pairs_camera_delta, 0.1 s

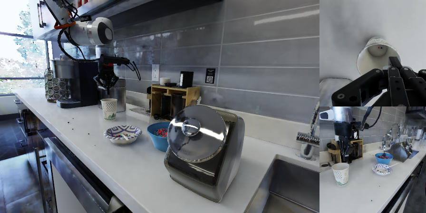R -271 -73 847, -2 97 24, -73 15 -67, 2. Camera 280, 3 -98 -22

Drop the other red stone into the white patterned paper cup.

position x=-2 y=+5 z=+22 rotation rx=-1.5 ry=+1.2 rz=+0.8 grip=-2
